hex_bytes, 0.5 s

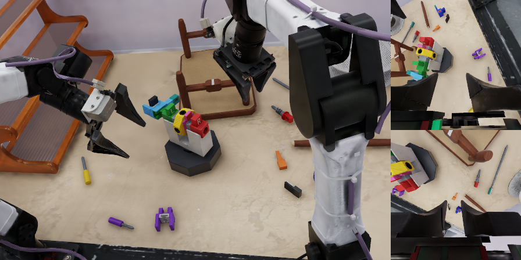R 37 530 596, -18 95 26, 81 0 59, 36. L -223 549 510, 80 55 -24, -42 23 -88, 77. Camera 701, -12 73 68, 99 16 0

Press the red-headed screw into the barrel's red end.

6EDA769177CB80F8C896980080080080080080020E
